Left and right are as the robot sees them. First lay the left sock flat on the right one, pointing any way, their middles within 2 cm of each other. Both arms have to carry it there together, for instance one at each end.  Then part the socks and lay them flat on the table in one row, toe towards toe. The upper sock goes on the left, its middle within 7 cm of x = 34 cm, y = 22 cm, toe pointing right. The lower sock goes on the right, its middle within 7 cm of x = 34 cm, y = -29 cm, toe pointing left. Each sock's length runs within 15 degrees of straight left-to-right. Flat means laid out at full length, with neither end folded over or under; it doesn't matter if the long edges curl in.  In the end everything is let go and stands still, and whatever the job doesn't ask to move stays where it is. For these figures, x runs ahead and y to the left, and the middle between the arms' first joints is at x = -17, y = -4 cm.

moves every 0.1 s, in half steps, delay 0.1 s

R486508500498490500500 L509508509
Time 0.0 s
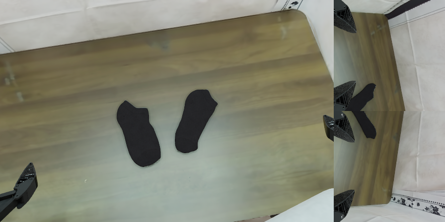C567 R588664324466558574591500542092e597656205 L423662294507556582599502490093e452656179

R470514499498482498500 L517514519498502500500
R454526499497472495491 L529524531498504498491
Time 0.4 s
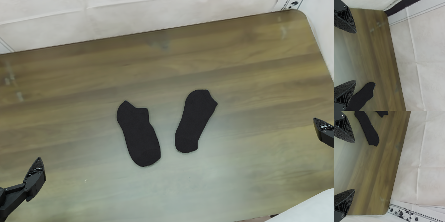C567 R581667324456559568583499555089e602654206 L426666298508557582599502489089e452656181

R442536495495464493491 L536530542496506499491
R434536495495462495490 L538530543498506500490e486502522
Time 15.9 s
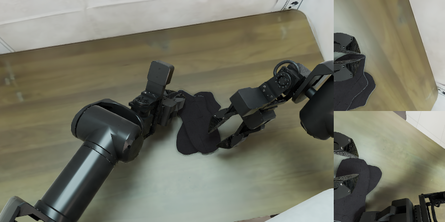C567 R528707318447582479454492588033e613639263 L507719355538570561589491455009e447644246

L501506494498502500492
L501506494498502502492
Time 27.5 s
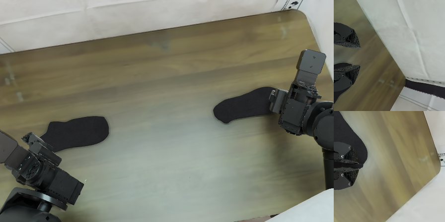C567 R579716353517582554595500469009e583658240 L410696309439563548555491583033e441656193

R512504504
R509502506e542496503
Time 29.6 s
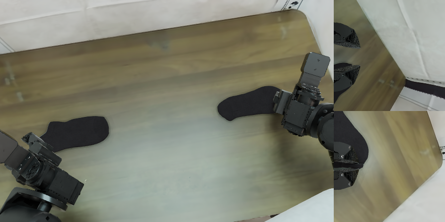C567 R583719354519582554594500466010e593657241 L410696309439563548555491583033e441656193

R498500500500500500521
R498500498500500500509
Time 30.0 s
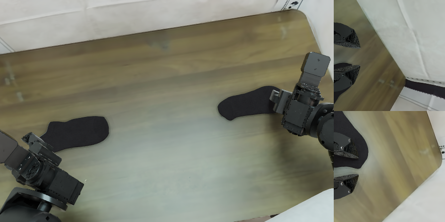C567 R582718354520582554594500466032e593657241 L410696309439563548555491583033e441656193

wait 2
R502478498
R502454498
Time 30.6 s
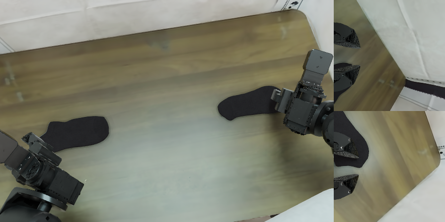C567 R583710352520582554594499467033e593657240 L410696309439563548555491583033e441656193

R530414475513500496500e547496463
R546422465519500493500
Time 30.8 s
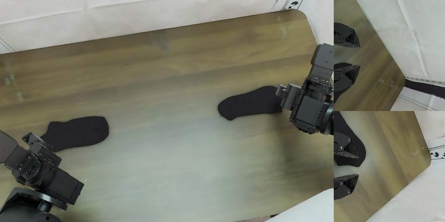C567 R584703351520580556594500466033e595657238 L410696309439563548555491583033e441656193

R529460470511500496500
R512488488
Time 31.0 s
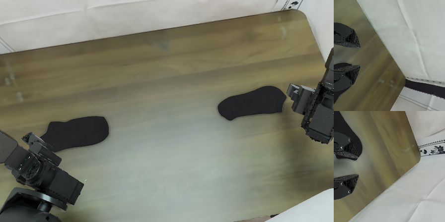C567 R588697348522576561594500466033e599657234 L410696309439563548555491583033e441656193

hold
hold
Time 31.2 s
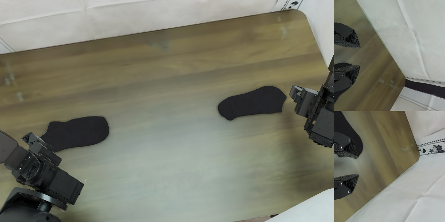C567 R588696347522576561594500467033e600657232 L410696309439563548555491583033e441656193

hold
hold
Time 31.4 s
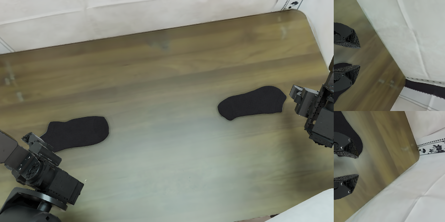C567 R588696347522576561594500467033e600657232 L410696309439563548555491583033e441656193

hold
hold
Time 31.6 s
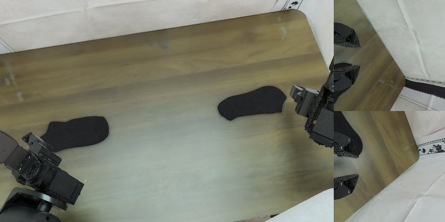C567 R589696347522576561594500466033e600657232 L410696309439563548555491583033e441656193

hold
hold
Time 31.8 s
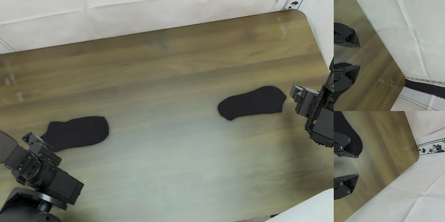C567 R589696347522576561594500466033e600657232 L410696309439563548555491583033e441656193

hold
hold
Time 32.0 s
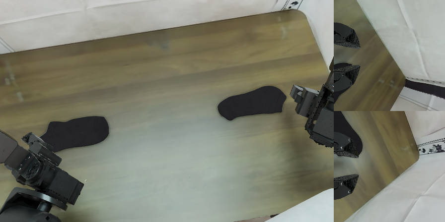C567 R589696347522576561594500466033e600657232 L410696309439563548555491583033e441656193

hold
hold
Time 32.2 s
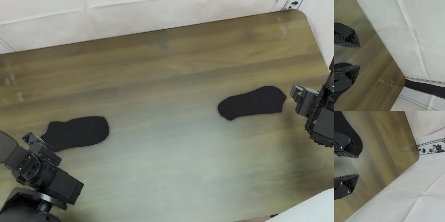C567 R589696347522576561594500466033e600657232 L410696309439563548555491583033e441656193

hold
hold
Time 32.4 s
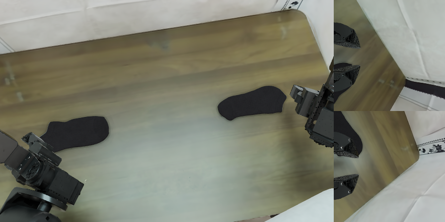C567 R589696347522576561594500466033e600657232 L410696309439563548555491583033e441656193

done
